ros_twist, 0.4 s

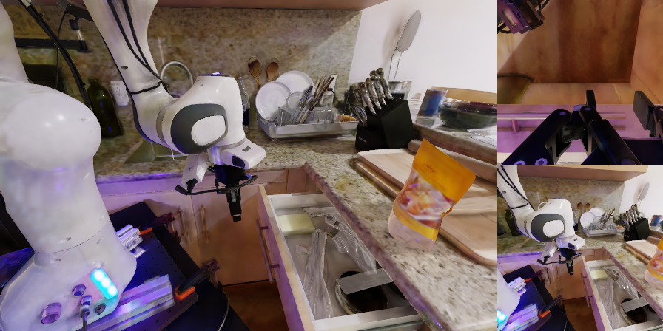R 316 -82 143, 8 -3 -100, 59 81 2, 44. Camera 39 -424 513, 61 64 -46, 72 -69 -1

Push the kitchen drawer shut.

twist: {linear: {x: -0.002, y: -0.016, z: -0.138}, angular: {x: -0.01, y: 0.00, z: 0.00}}
gripper: {position: 0.044}
